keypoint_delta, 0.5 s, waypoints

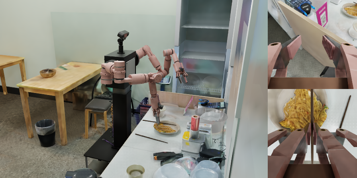R 172 822 1592, 17 98 -6, -31 0 -95, 5. L 450 707 2130, 24 70 -68, -94 -1 -34, 49. Base. Camera 912, 0 34 94, 100 0 0

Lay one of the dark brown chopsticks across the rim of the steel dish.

R562526543496500497499500506 L500500500496500498504500502 B500500503
